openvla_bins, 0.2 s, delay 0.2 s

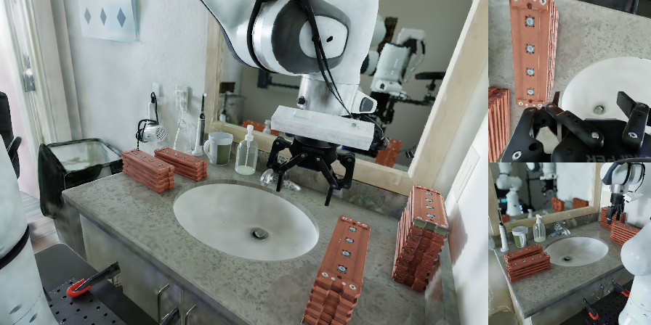R 111 66 492, -11 91 40, -92 -25 31, 88. Camera 401, 11 -92 -38

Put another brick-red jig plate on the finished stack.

99 114 157 132 96 115 255
